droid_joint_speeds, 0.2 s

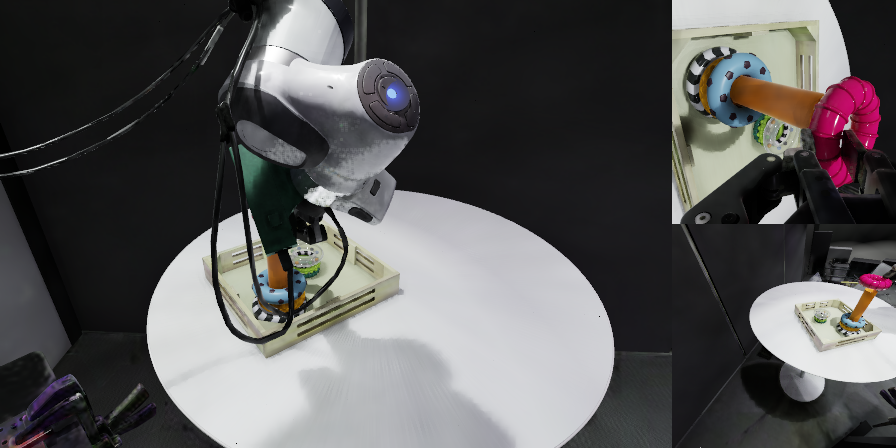R joints -33 11 17 -128 55 121 -37, 543 7 231, 18 71 -68, 17 66 73, 26. Camera 183 -475 548, 61 63 -49, 72 -70 -1

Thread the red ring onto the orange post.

[0.01, 0.05, 0.01, -0.01, 0.02, 0.06, -0.04, 1.00]
